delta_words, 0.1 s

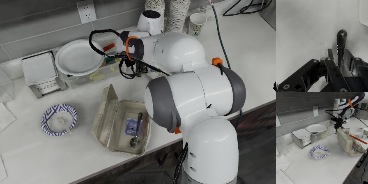R 7 883 654, -13 99 -6, -28 2 96, 26. Camera 907, 0 85 52, 100 0 0

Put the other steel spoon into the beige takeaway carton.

R left 3 down 13 away 7 tipaway 1 open 1
